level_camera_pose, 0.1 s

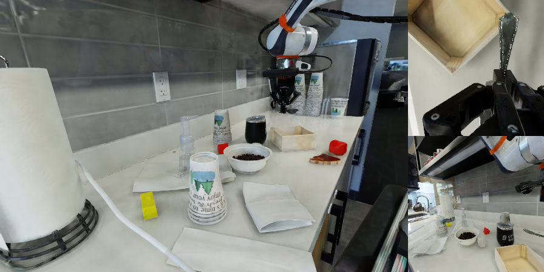R 348 173 882, -4 100 -5, -71 1 70, 8. Camera 302, -2 30 96, 100 6 0
R587543470496600495429501570008

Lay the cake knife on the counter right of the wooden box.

R609553486501600500428501569000
